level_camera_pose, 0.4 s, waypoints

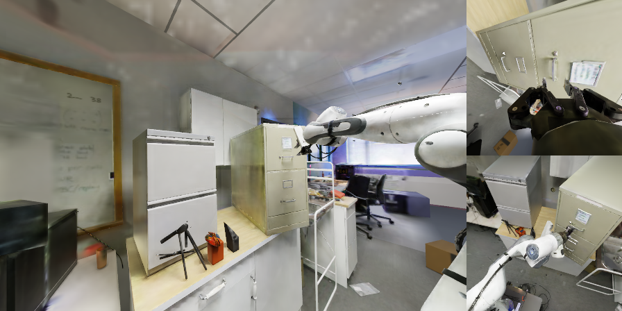R 422 -32 930, -14 48 87, -8 -88 47, 46. Camera 540, 0 -2 100, 100 3 0
R606492482486548587492412547046

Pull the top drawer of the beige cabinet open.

R602491484486546588493411546046
